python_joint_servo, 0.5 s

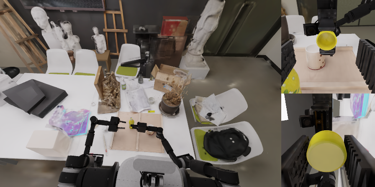R joints -72 105 75 -47 92 70 -23, 480 157 224, 1 100 6, 0 6 -100, 30. L joints -100 -85 88 -88 -90 93 82, 480 231 239, 0 -100 -8, -100 0 -1, 55. Camera -55 58 1410, 63 3 -78, 8 -100 3
right.servo_j([-1.249, 1.827, 1.316, -0.828, 1.602, 1.228, -0.400])
right.gripper.move(0.030)
left.servo_j([-1.750, -1.488, 1.537, -1.540, -1.574, 1.619, 1.427])
left.gripper.move(0.055)

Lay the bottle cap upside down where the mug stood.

right.servo_j([-1.249, 1.828, 1.312, -0.839, 1.598, 1.224, -0.390])
right.gripper.move(0.000)
left.servo_j([-1.732, -1.560, 1.595, -1.554, -1.500, 1.557, 1.429])
